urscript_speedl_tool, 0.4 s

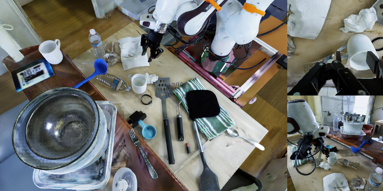R 15 746 595, -29 93 -21, 61 1 -79, 49. Camera 917, 0 89 45, 100 0 0

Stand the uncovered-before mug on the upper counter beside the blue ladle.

speedl(in_tool([-0.053, 0.088, 0.051, -0.04, 0.01, -0.12]), a=5)
rq_move(114)
